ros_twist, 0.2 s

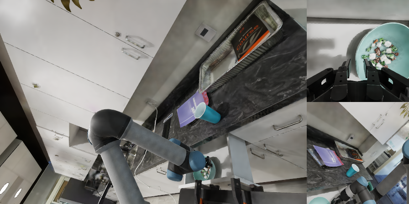R 351 202 109, -2 21 -98, -7 97 21, 26. Camera 57 -530 733, 59 78 -21, 23 -41 -88

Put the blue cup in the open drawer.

twist: {linear: {x: 0.050, y: -0.054, z: 0.244}, angular: {x: -0.27, y: 0.13, z: 0.41}}
gripper: {position: 0.037}
